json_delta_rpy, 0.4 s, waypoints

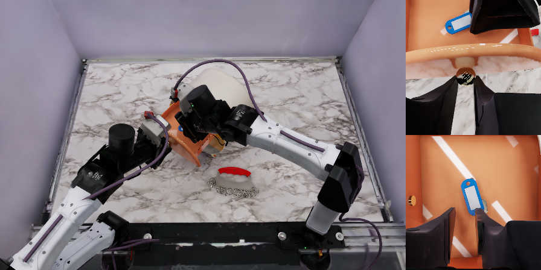R 280 78 218, 47 58 -66, 78 -63 0, 26. L 224 142 216, 65 -62 -44, -69 -73 0, 22. Camera -164 38 965, 49 0 -87, -1 -100 0

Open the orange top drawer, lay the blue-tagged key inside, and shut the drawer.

{"right": {"position": {"x": -22.3, "y": -29.3, "z": 106.1}, "rotation": {"roll": 0.2, "pitch": -0.2, "yaw": -0.1}}, "left": {"position": {"x": 0.9, "y": -0.4, "z": 3.8}, "rotation": {"roll": -0.8, "pitch": -0.9, "yaw": 0.0}, "grip": 0.00}}
